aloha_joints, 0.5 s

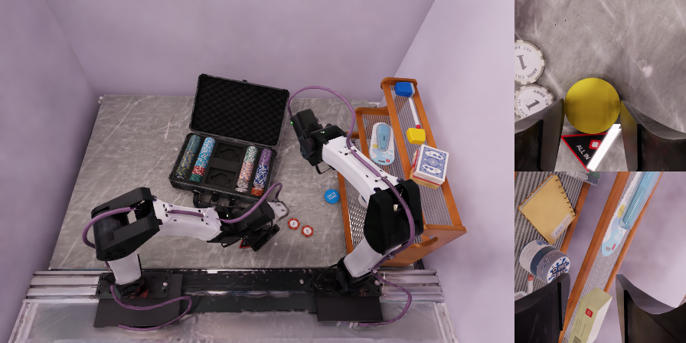R joints 23 93 74 -51 52 -25, 340 -316 200, 50 -64 -58, 36 -46 82, 40. L joints -70 100 51 -4 -9 -11, 152 -54 24, 35 -50 -79, -82 -57 0, 49. Camera -187 -1 951, 52 -4 -85, -1 -100 4
[-1.226, 1.750, 0.891, -0.075, -0.164, -0.201, 0.57, 0.403, 1.621, 1.285, -0.889, 0.909, -0.440, 0.47]

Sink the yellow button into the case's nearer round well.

[-1.225, 1.623, 1.038, -0.328, -0.168, -0.208, 0.44, 0.381, 1.587, 1.254, -0.860, 0.900, -0.083, 0.46]
